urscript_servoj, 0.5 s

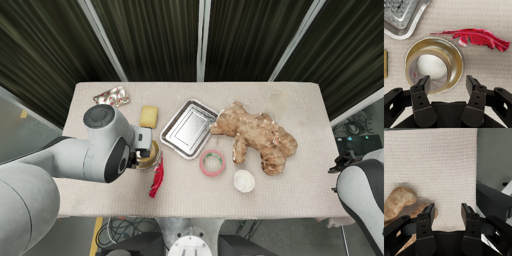R joints -15 -34 -15 -159 -11 127 24, 306 -417 231, 2 -1 -100, -100 -1 -2, 42. L joints -2 -5 -4 -157 -1 151 38, 394 211 103, 0 0 -100, -100 -3 0, 56. Camera 204 -8 838, 38 2 -92, 4 -100 -1
servoj([-0.2554, -0.5895, -0.2560, -2.7788, -0.1835, 2.2182, 0.4224]) # right
rq_move(130) # right
servoj([-0.0265, -0.0930, -0.0772, -2.7371, -0.0137, 2.6426, 0.6633]) # left
rq_move(88) # left

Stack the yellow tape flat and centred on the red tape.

servoj([-0.2645, -0.5833, -0.2962, -2.7303, -0.1928, 2.1544, 0.3486]) # right
rq_move(128) # right
servoj([-0.0261, -0.0951, -0.0762, -2.7404, -0.0139, 2.6421, 0.6670]) # left
rq_move(87) # left
